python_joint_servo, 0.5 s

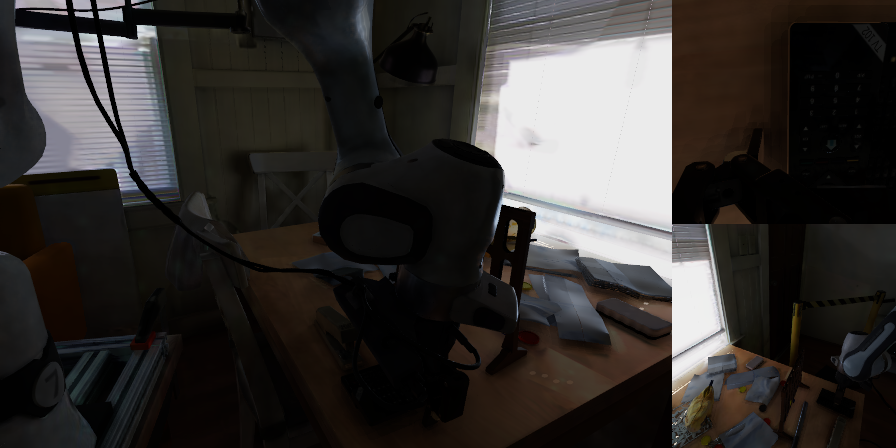R joints 0 21 6 -144 23 162 -32, 441 62 10, -5 17 -98, -27 95 18, 88. Camera 278 -326 392, 15 94 -31, 99 -16 0
arm.servo_j([0.001, 0.363, 0.105, -2.506, 0.408, 2.822, -0.553])
arm.gripper.move(0.088)

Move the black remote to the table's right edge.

arm.servo_j([0.019, 0.356, 0.116, -2.518, 0.411, 2.832, -0.526])
